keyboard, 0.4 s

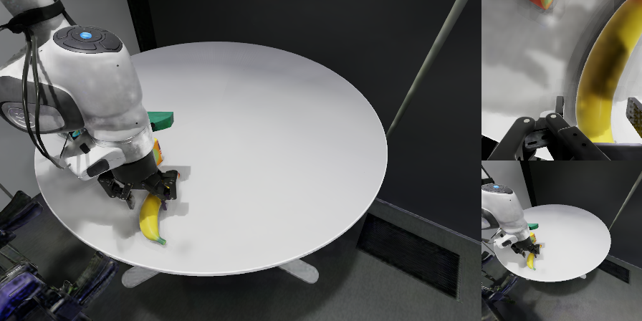R -177 483 326, 0 100 1, 100 0 -1, 62. Camera 517, 2 73 69, 100 -3 0

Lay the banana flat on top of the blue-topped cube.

> f8 s1
